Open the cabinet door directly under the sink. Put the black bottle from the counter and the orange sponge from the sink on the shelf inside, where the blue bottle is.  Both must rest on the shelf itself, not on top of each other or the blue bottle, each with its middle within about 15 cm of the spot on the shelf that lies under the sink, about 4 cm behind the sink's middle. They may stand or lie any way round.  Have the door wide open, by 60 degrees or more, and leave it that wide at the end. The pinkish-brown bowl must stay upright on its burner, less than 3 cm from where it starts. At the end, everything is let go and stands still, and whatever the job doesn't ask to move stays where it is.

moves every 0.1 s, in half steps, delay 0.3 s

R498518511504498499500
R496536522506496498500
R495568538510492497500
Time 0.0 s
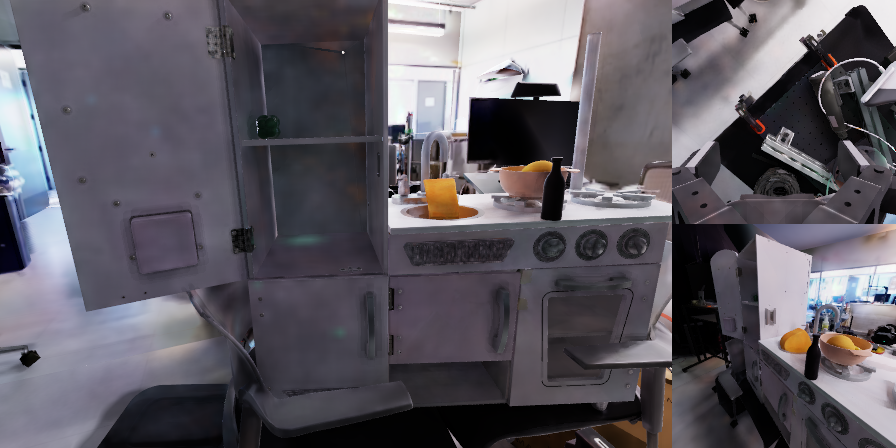C515 R582467313499600498593500462085

R495584548513490498500
R492612562519488496492
R490622569521488495492
R488634572521486495489
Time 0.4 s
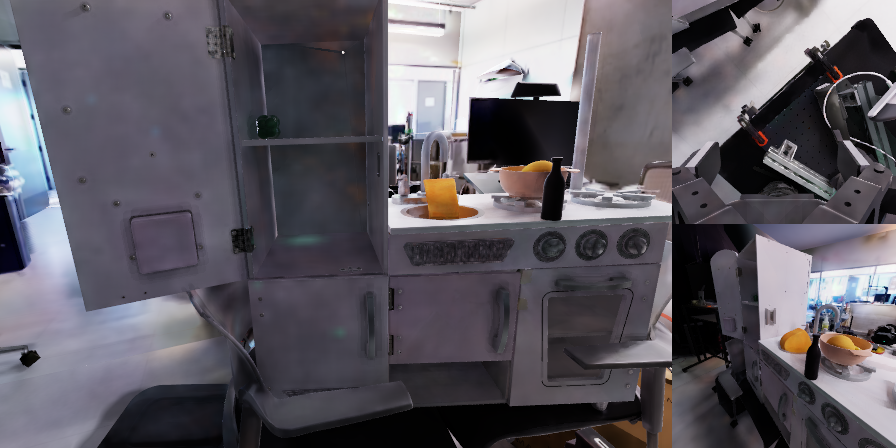C515 R581474318500600504594501465085

R490634573521486495500
R490636573521484495493
R490634573521486495500
R489634571521484495493
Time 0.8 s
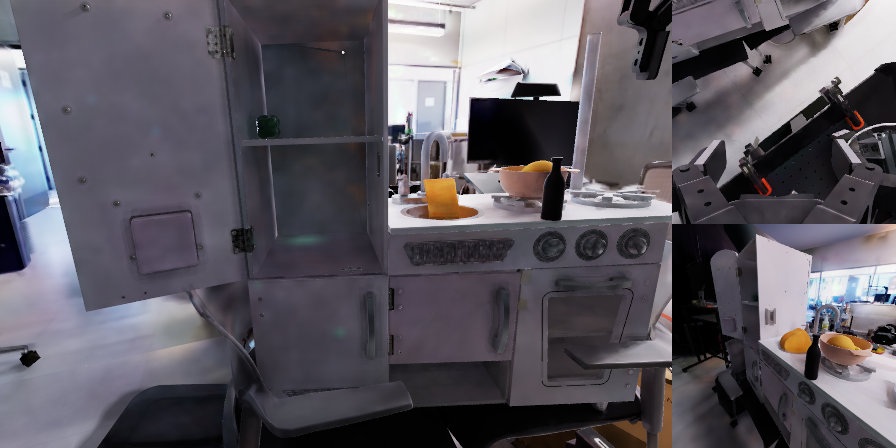C515 R580495331501598518596504473075

R489634571521486495500
R489636571523486494492
R489636571521486495500
R491636570521486495493
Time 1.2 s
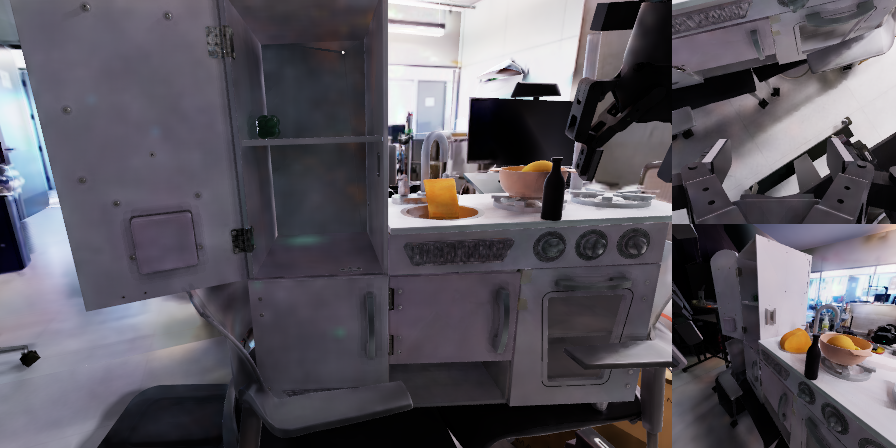C515 R578518345502595532598504483068

R490632569521486495500
R490622561518488494494
R489612554517488496500
R492592545512490496495
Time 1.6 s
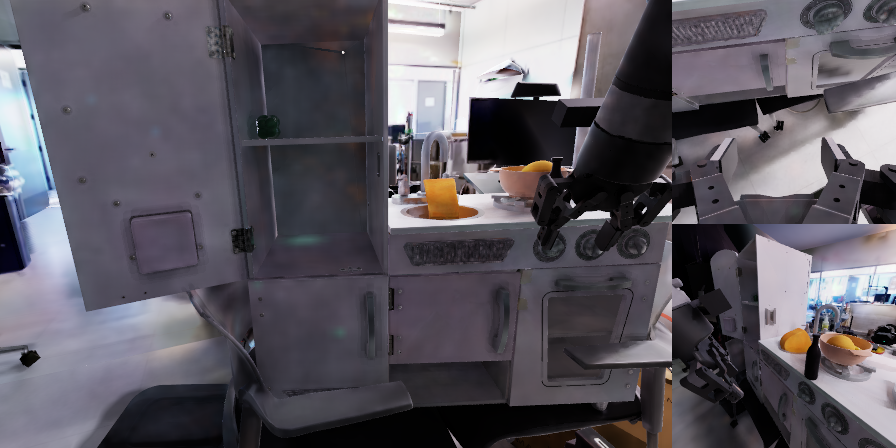C515 R576541359501589546600503492060

R493582539512490496500
R494560529509494499500
R493550522507494500500
R495526511
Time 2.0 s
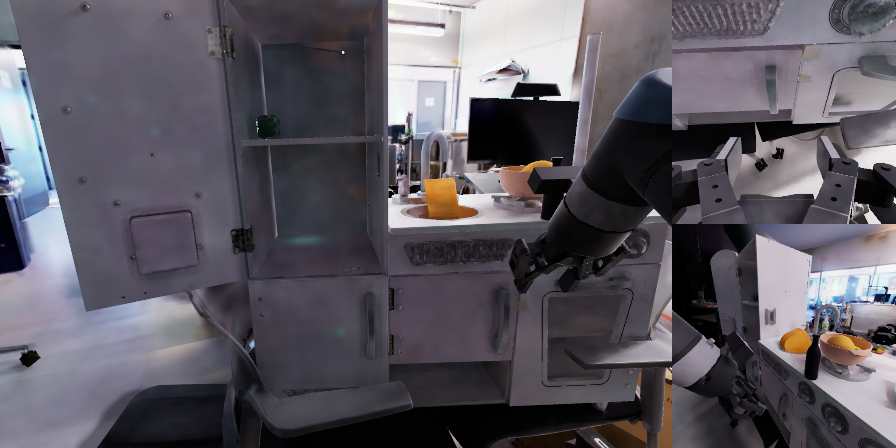C515 R574559370500583555600501499054

R498514504
R499504498
R500504497
hold
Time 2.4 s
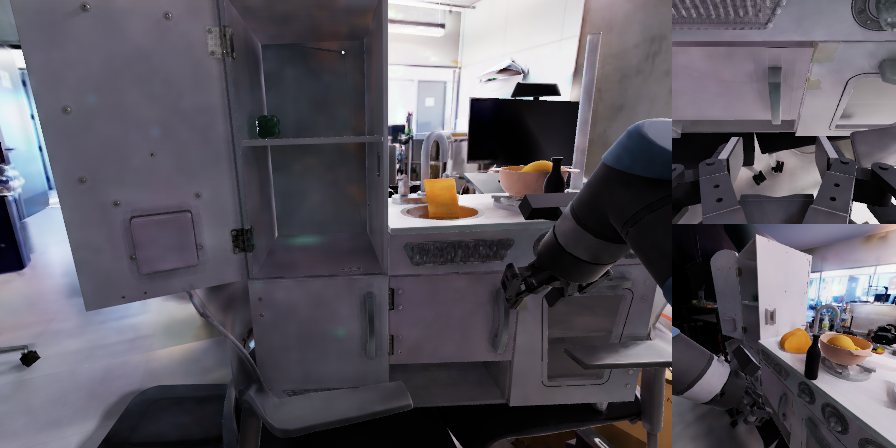C515 R574567374499581559600500502053

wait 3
R498510514
R496516530497500500500
R493528549494502499491
R493534559494502499491
R493538556496502498485
R496538550497502500493
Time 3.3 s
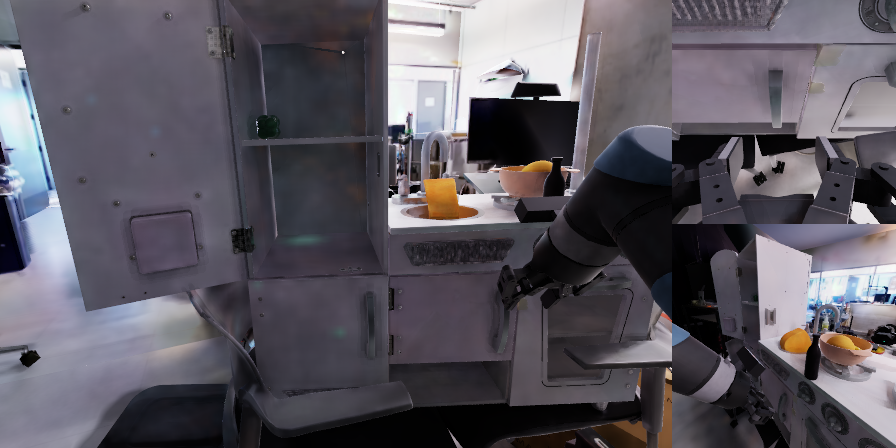C515 R573569377498581558600500502053

R497536534497502500488
R500534527500500500494
R499530520500500500490
R499526520500500500495
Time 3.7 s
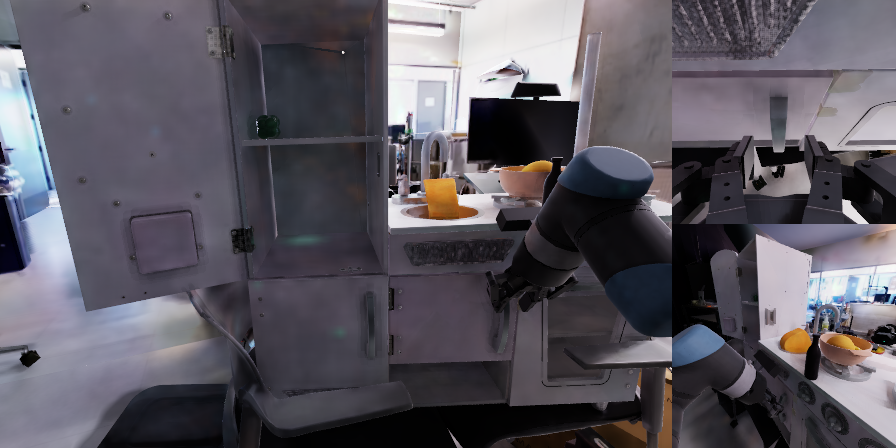C515 R572575386499583556600500501038

R499516513
R499506506
hold
hold
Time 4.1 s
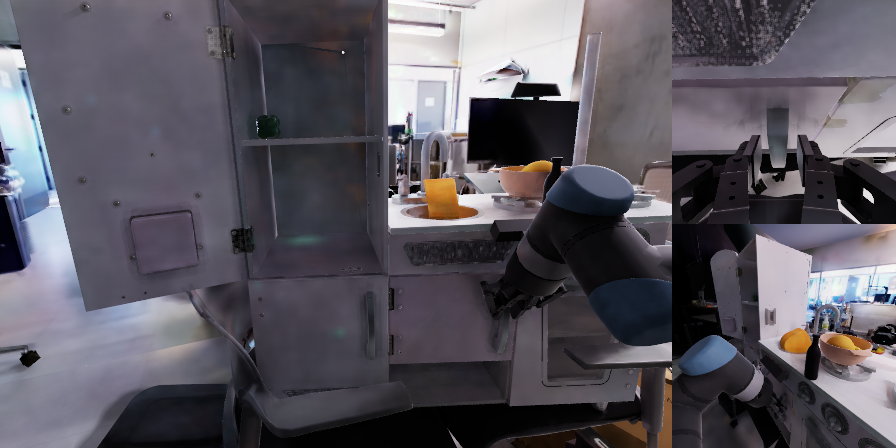C515 R572581390499583556600501501027

R500500500502500499491
R500500500502500499491
R499500498500500500489
hold
R499498498500502500495
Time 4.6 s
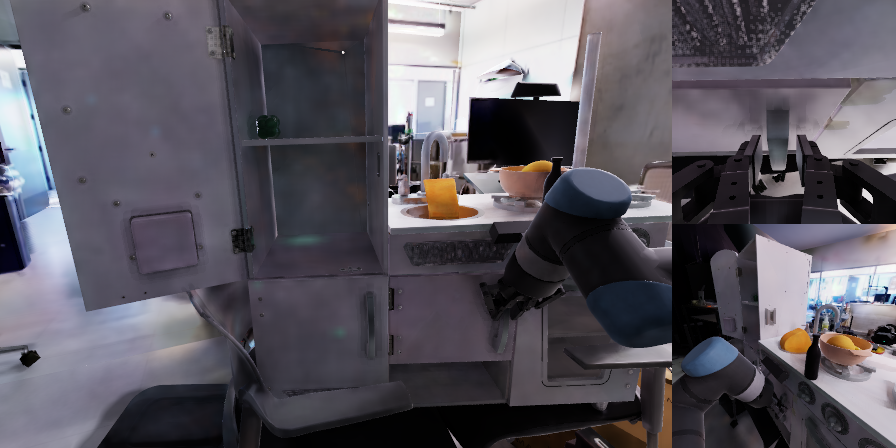C515 R572581390499583556600500501022

hold
hold
R500498497
R499498496500502500495
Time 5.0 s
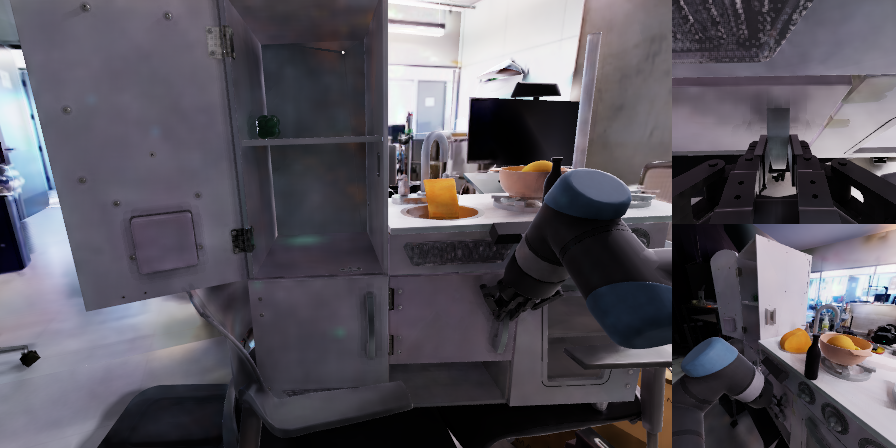C515 R572581390499583556600500500014

R499498496500502500495
R498498484500510500488
R496498473500516500488
R492498454500526500487
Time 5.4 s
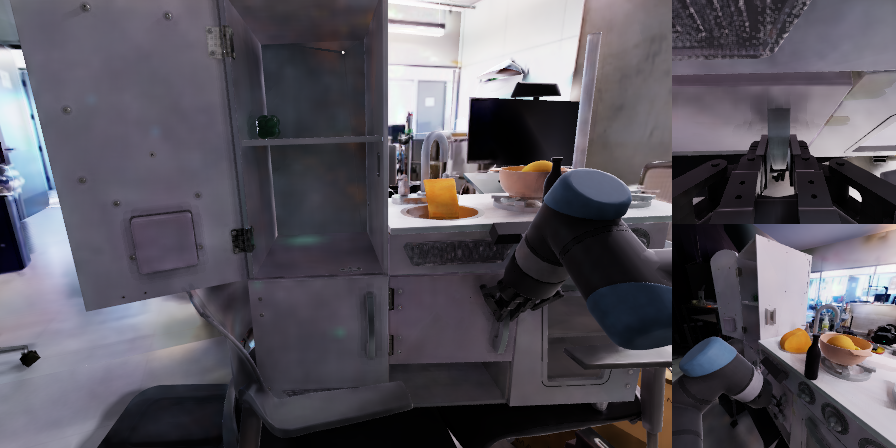C515 R572581390500583556600500500013

R488498445500532500490
R482498437500536500490
R479498436500538497490
R474498435500538497490
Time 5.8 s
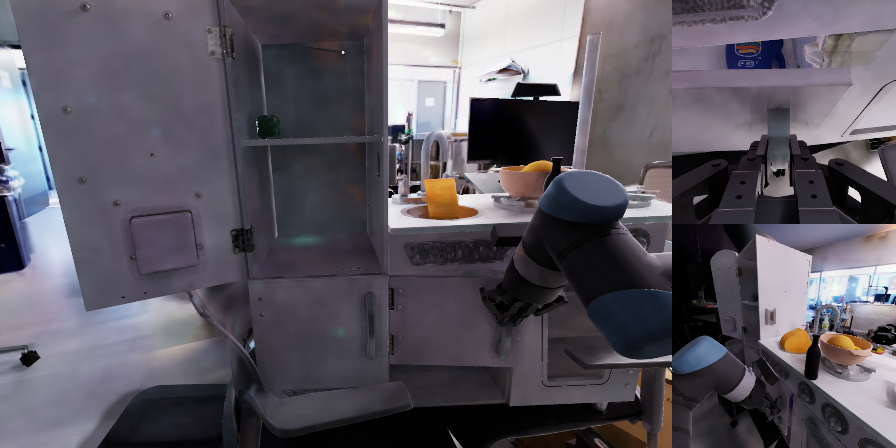C515 R571581384506583555599501488013

R469498436500540500490
R466498438500538500490
R464498442500538500490
R458498444500538500490
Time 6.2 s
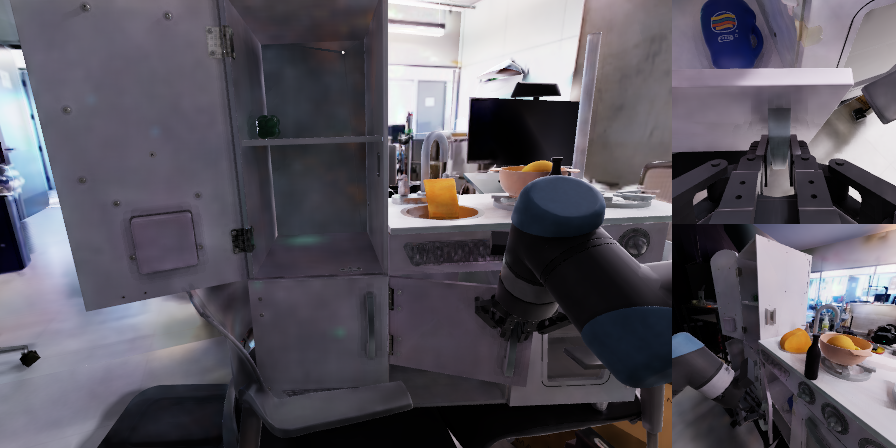C515 R568581373520583552594500465013

R456498445500538500490
R453498450500538500490
R450498454500538500490
R447498457500540500490
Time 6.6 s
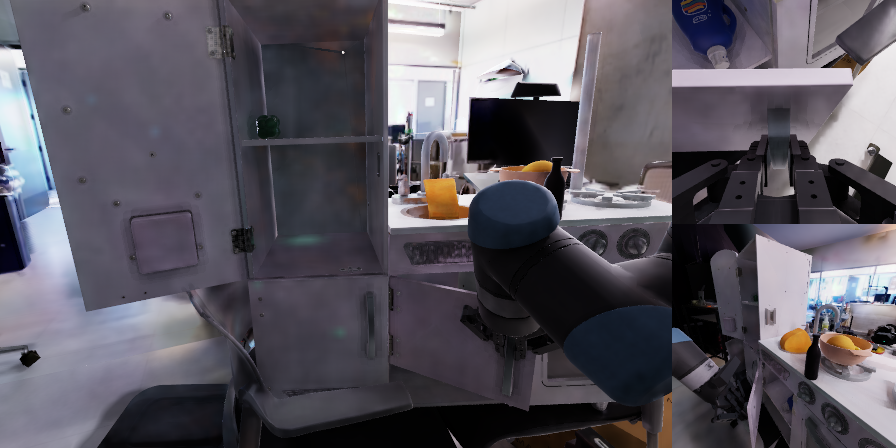C515 R561581362531583546582500443013

R444498459500538500490
R442498463502538499490
R441500466502538499490
R438498471500538500490
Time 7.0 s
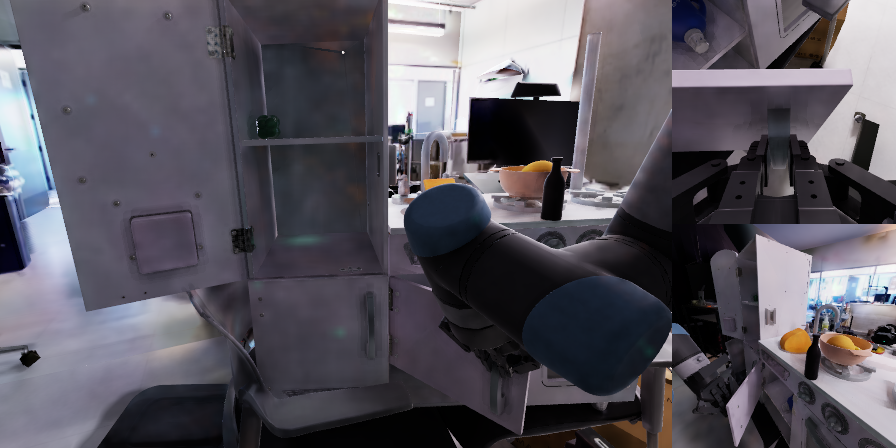C515 R552581353542583537566500425013

R436498472500538500490
R435500477500538500490
R435500480500538500490
R442500487500534500490
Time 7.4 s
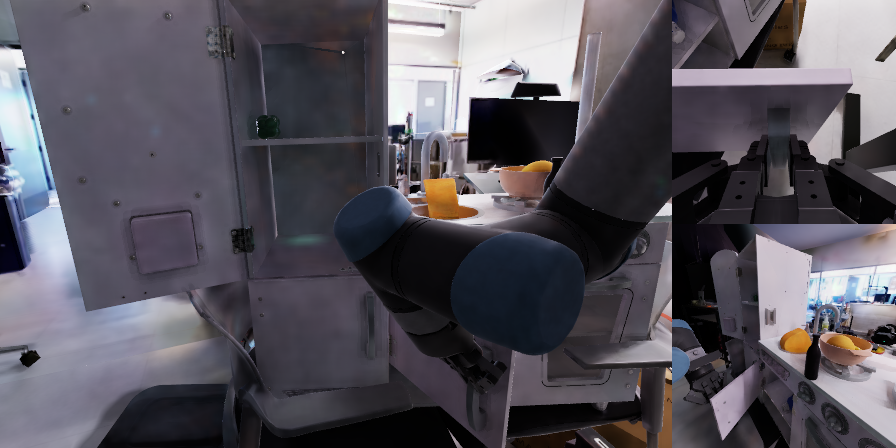C515 R542581347549583526547500411013

R447500491500528500490
R459500494500522500490
R466500497500518500490
R482500498500510500490
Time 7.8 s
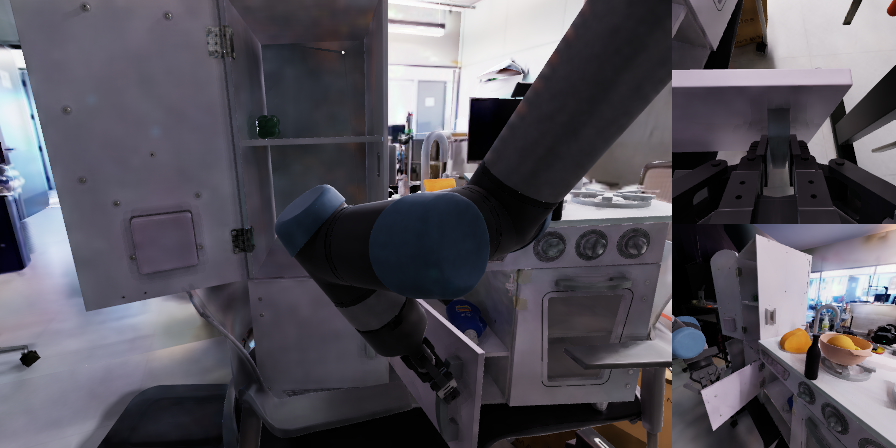C515 R531581344554583514525500403013

R490500500
hold
hold
R498500501500500500523
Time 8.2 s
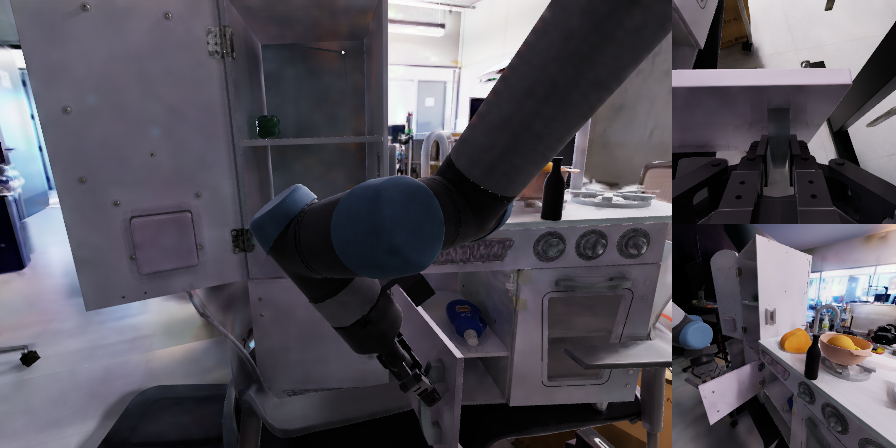C515 R526581343555583509516500401013

R498500501500500500523
R498500501500500500523
R500500500500500500514
hold
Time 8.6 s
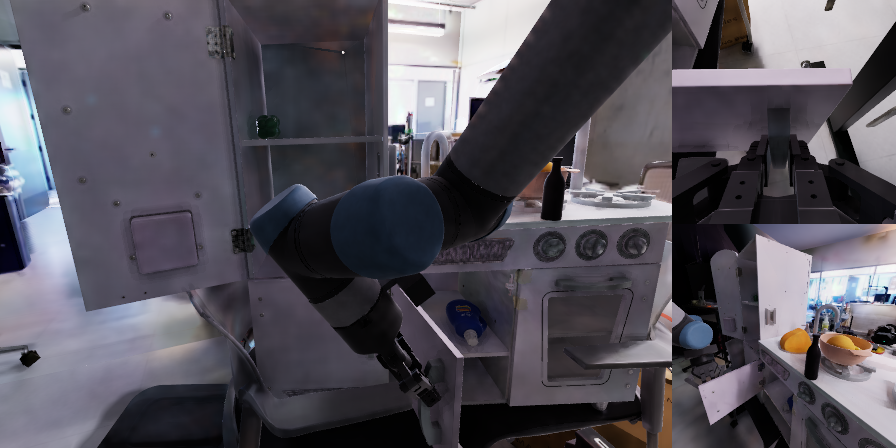C515 R526581343555583509516500401017

hold
hold
hold
hold
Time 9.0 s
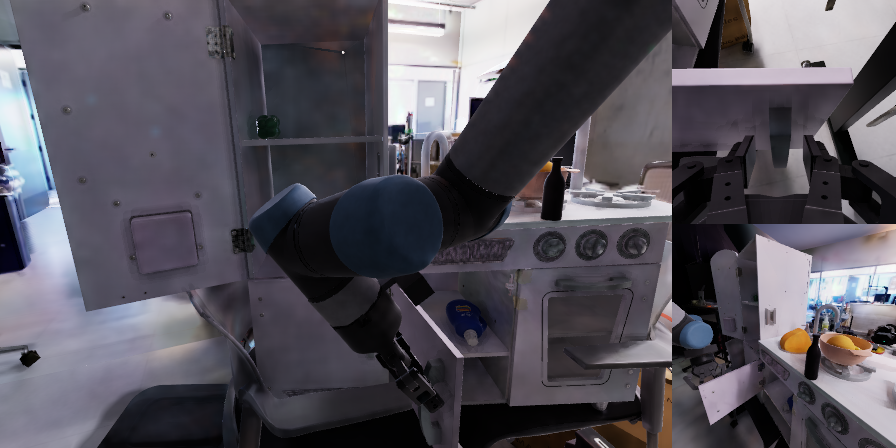C515 R525581343555583509516500401036

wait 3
R490482497500500500505
R480464497501500502505
R469430498508504504514
R464412498513506508510
R476398505524516513517
R490400510533522519509
R509406520542532524516
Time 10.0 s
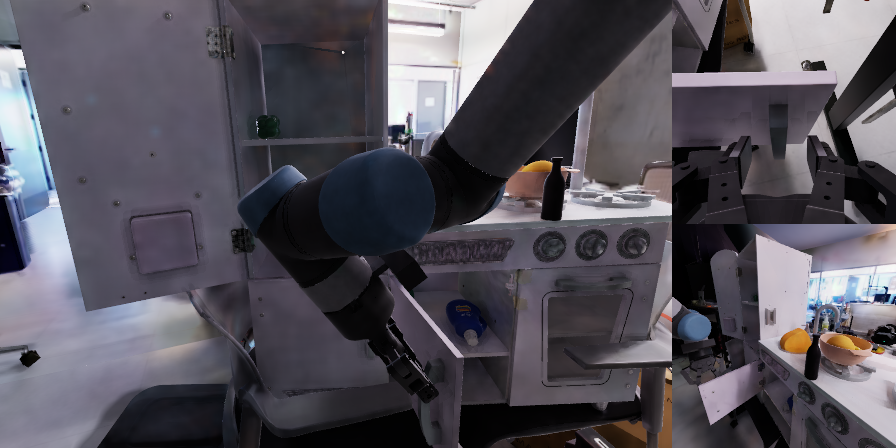C515 R522574343554583510515502401046

R520412525547538528508
R535424529548546533513
R544434530547548535506
R550450533544550538510
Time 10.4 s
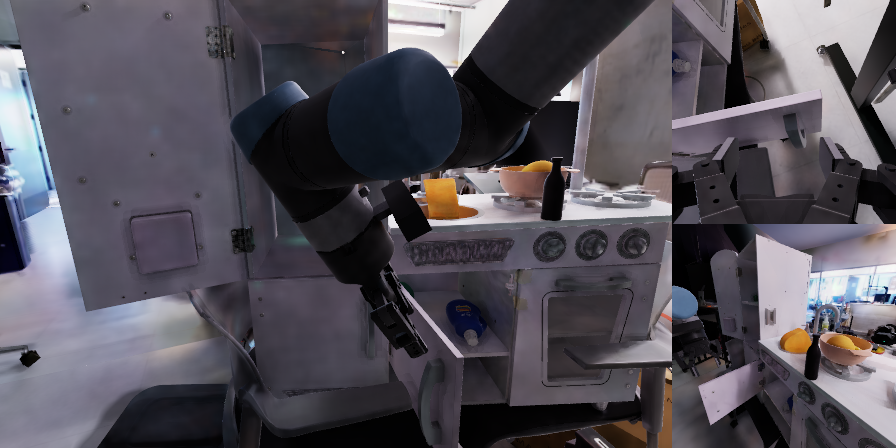C515 R521557345547586520499523403063

R552458532542552539505
R552464532539552541509
R554466531539552541505
R553470533536552543507
